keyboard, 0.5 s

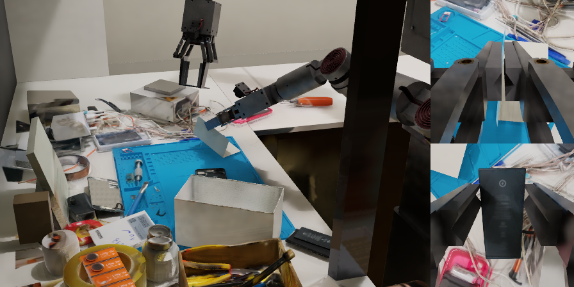R -58 429 1300, -15 94 -30, -91 -1 42, 38. L -3 478 1151, -65 55 52, 64 1 77, 2. Camera 561, 0 42 91, 100 0 0

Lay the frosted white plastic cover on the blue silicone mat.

R> x6 L> d1 f2 z40
